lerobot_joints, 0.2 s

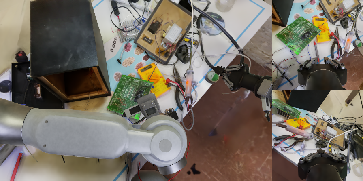R joints -150 -10 100 102 35 0 -25, 554 -271 104, 63 53 -57, 76 -30 57, 0. L joints 152 72 -115 -114 -159 -30 -80, 397 -86 84, 38 -16 -91, 30 -91 28, 25. Camera 252 8 754, 33 -1 -94, -4 -100 0
{"right_j1.pos": -149.5, "right_j2.pos": -10.1, "right_j3.pos": 100.2, "right_j4.pos": 102.4, "right_j5.pos": 34.8, "right_j6.pos": 0.3, "right_j7.pos": -25.5, "right_grip.pos": 0, "left_j1.pos": 151.7, "left_j2.pos": 71.6, "left_j3.pos": -115.0, "left_j4.pos": -114.5, "left_j5.pos": -159.3, "left_j6.pos": -29.6, "left_j7.pos": -79.6, "left_grip.pos": 28}

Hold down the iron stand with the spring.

{"right_j1.pos": -149.5, "right_j2.pos": -10.1, "right_j3.pos": 100.2, "right_j4.pos": 102.4, "right_j5.pos": 34.8, "right_j6.pos": 0.3, "right_j7.pos": -25.5, "right_grip.pos": 0, "left_j1.pos": 151.4, "left_j2.pos": 70.9, "left_j3.pos": -115.7, "left_j4.pos": -115.4, "left_j5.pos": -159.4, "left_j6.pos": -29.0, "left_j7.pos": -79.1, "left_grip.pos": 30}
